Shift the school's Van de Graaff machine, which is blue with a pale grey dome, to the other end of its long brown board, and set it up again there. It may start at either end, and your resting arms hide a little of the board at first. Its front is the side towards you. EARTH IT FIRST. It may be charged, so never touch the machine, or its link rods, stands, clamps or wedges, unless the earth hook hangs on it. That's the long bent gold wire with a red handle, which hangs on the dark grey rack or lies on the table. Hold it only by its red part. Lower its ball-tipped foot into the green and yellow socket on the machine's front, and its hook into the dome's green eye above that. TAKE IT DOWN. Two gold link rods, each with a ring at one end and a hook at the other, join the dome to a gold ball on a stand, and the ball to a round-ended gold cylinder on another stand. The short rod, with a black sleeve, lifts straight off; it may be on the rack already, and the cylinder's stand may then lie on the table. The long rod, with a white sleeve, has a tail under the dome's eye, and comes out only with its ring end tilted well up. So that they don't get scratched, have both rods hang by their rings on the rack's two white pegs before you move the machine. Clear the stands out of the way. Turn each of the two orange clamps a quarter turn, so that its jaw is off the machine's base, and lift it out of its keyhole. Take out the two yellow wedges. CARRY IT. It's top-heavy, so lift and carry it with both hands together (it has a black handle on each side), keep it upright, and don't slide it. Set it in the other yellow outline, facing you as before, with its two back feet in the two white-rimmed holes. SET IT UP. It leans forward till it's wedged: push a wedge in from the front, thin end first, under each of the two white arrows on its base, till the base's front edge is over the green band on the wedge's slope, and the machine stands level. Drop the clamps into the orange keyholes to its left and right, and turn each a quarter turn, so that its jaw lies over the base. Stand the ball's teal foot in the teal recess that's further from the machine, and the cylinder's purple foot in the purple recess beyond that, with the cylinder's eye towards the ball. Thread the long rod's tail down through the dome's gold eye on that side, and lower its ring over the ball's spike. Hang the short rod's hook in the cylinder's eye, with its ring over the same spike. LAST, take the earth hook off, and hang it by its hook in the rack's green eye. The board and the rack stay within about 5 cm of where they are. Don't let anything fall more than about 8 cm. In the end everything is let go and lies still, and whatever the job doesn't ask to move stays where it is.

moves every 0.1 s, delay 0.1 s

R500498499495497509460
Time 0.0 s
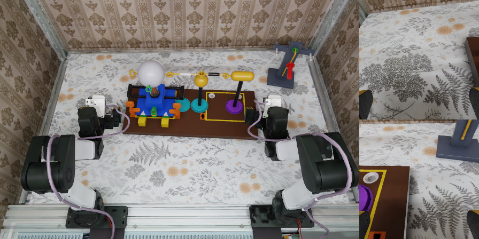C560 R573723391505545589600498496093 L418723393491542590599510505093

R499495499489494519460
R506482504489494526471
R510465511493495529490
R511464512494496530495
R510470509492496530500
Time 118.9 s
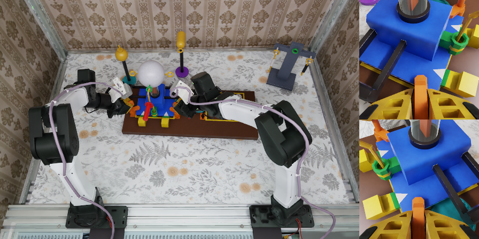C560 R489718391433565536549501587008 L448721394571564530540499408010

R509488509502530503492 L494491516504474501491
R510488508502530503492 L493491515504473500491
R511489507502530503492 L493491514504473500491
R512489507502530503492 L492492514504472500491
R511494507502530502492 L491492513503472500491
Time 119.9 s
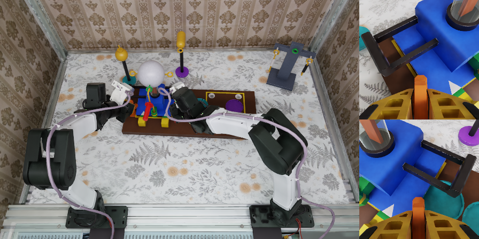C560 R489718392464565567589501546008 L447721395542565563584499445010

R513500503499530499492 L487494507503471500491
R514501502499529499492 L487495507503470500491
R514501501499529499492 L486495506503470501491
R515501499500529499492 L486495504503470501491
R513501499500527498492 L488497505502472501491
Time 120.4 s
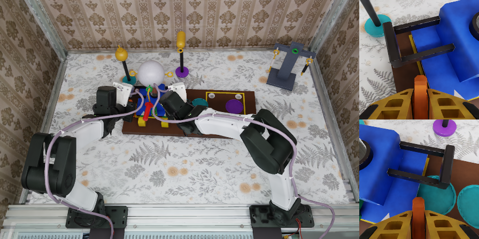C560 R490718392485566574598501519008 L446721395523565572596499471010

R511500499501525498492 L490498505502474501491
R507499499501520498492 L492498504502480501491
R505498500501515499492 L495499503501486501491
R503489500501509500492 L497493503501492501491
R502480501502505501492 L498486503501495501491
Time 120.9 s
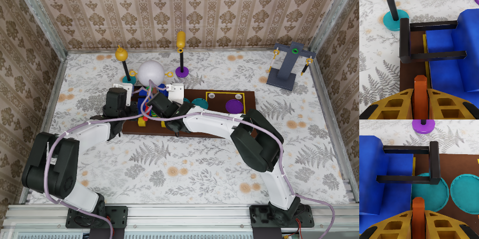C560 R490718393502566575600500498008 L446721395507565576600499491010

R502480501502504501492 L498483504501497502491
R501481502502503500492 L498480505501497502491
R501483502502503501492 L498482505502497502491
R501485501503503501492 L498483504502497501491
R501488501503503501492 L498484504503498501491
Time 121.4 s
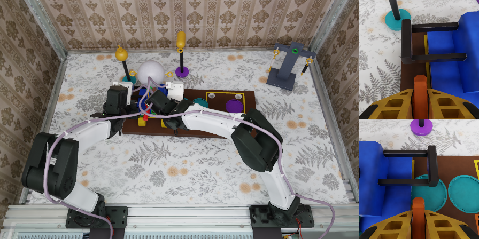C560 R490716393503567574600499496008 L446720395506567574600499493010

R501488501503503501492 L498485504503498501491
R501488501503503501492 L498485504503498501491
R501488501503503501492 L498485504503498501491
R501490501503502500492 L498486504503498501491
R502491502 L498490504503498501491
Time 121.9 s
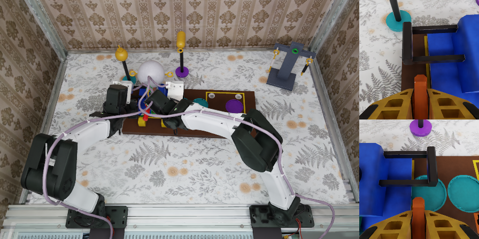C560 R490715393504567574600500495008 L446718395506567574600499493010

R502493502 L498493507504498501491
R501494502 L498494508504498500491
R501494502 L498494508504498500491
R501495501 L498495508504498500491
R501496501 L498496507503498500491
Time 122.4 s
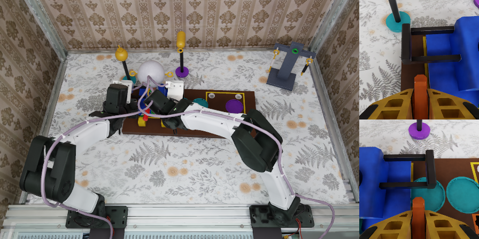C560 R490714393505565575600499494008 L446717395506567574600500493010

R501496501 L499498505
R500496500 L499499504
R500497500 L499501502
R500497501 L499503501
R500497501 L500504500
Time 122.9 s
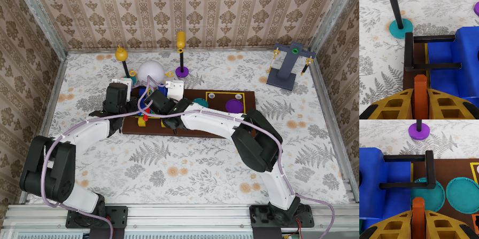C560 R490714393505565576600499494008 L446715396505564577600500494010

R500497501 L500504500
R500497500 L500504499
R500498500 L500503499
hold
hold
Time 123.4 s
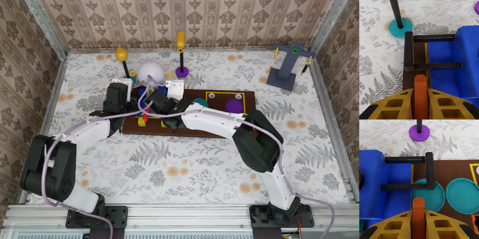C560 R490713393505565576600500494008 L446716396505564576600500494010

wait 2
R505491500500500501492 L498494494
R510480499500499502492 L497487489
R516480499501499503492 L496486480499500501491
R522488498 L495485472499499501491
R530503498497498500492 L494488460498499501491
R532512500496497499492 L492499448494499502491
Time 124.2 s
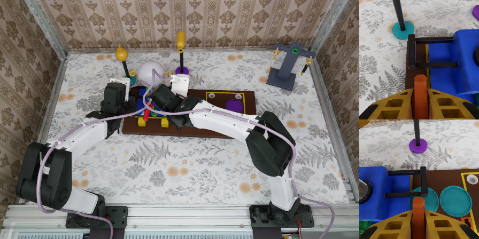C560 R494703392502562579600504494008 L446710394504563578600499495010

R541513500496495500492 L488506433490498503491
R548507500497494501492 L485507425489497504491
R555502500499494503492 L482504419490495504491
R555500500500494503492 L479503417490494505491
R554503498501493503492 L481499422493492504491
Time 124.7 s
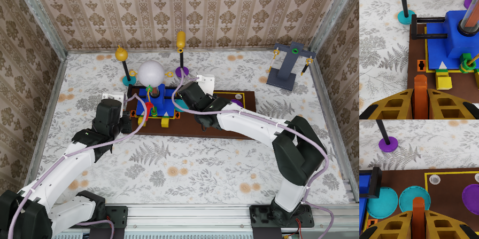C560 R517704392505564577600502493009 L444703372504563577600499496010

R552506497501492502492 L484496428496490503491
R553509495502492502492 L501496446498492500491
R553509495504492502492 L514494463500493498491
R553512496505493501492 L536491486502495497491
R553514498505494501492 L553491503503497496491
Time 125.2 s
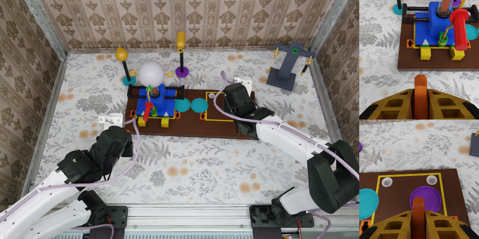C560 R546704389506562578600502491009 L452696351508561579600494495010

R535523501501494500492 L559499517502498498491
R518531503496494500492 L561501525503499497491
R498525504496493501492 L558501532504499496491
R491520504497493502492 L556499536505500496491
R492518502498494502492 L553503540504499497491
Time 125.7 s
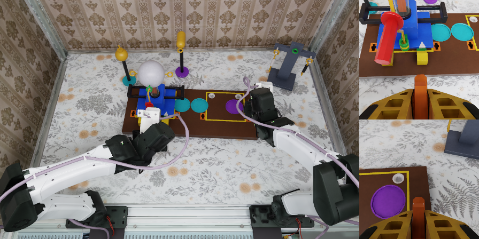C560 R562709388509561579599500489009 L477700358509563577600495493010

R493517502498495502492 L549507542503499499491
R493517501497495502492 L546511543
R493517501497495502492 L543512543501500502491
R495515500497496502492 L543514543
R497509500499497502492 L544515542500501503491
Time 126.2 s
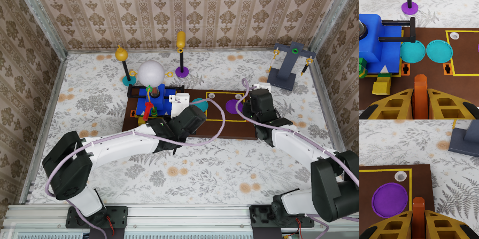C560 R560713388506563577600500493009 L501706377508562578600494495010

R498502501 L543516540
R498499502 L542516538499501503491
L528521526497502504491
L514528515496502506491
L499525504495502507491
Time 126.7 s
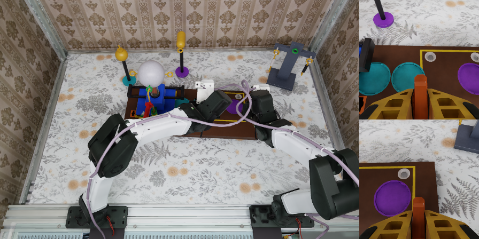C560 R560713389503563578600502495009 L517711391508560579600493495010

L496518501496501506491
L496509500497501505491
L496505500498501504491
L495506499497501505491
L494509498497501505491
